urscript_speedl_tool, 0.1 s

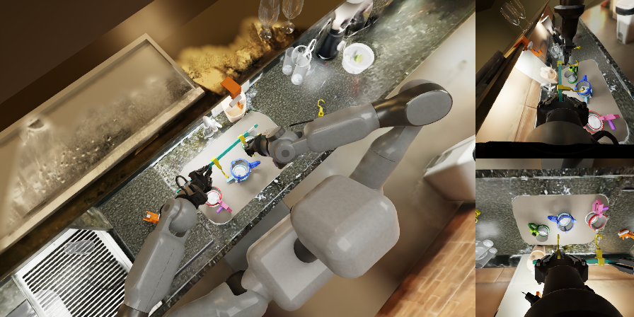R 32 1004 363, -33 87 35, -74 -1 -68, 11. L -107 984 267, 23 65 72, 59 50 -64, 12. Camera 1272, 0 96 29, 100 0 0

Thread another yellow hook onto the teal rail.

speedl(in_tool([0.001, 0.059, 0.000, 0.00, 0.00, 0.00]), a=5) # right
rq_move(255) # right
speedl(in_tool([0.000, 0.000, 0.000, 0.00, 0.00, 0.00]), a=5) # left
rq_move(255) # left
